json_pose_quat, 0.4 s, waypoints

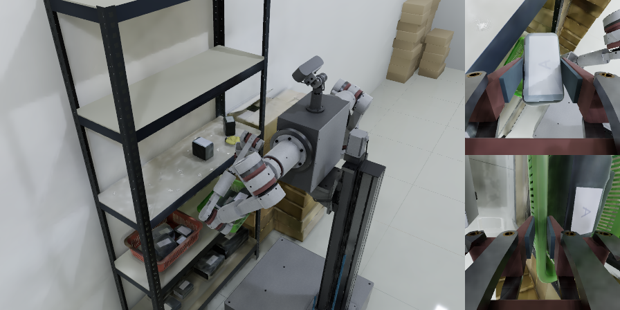R 365 -195 -338, 45 4 -89, 88 10 46, 15. L 343 -65 18, 30 -51 -81, -86 -51 0, 44. Camera -543 1270 1145, 48 -67 -56, -81 -59 0
{"right": {"position": [0.365, -0.195, -0.338], "rotation": [0.160, 0.647, 0.725, 0.171], "gripper": 0.015}, "left": {"position": [0.343, -0.065, 0.018], "rotation": [0.155, 0.826, -0.469, 0.271], "gripper": 0.044}}

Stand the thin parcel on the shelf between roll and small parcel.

{"right": {"position": [0.419, -0.193, -0.337], "rotation": [0.165, 0.675, 0.700, 0.168], "gripper": 0.000}, "left": {"position": [0.413, -0.092, 0.097], "rotation": [0.108, 0.887, -0.327, 0.307], "gripper": 0.000}}
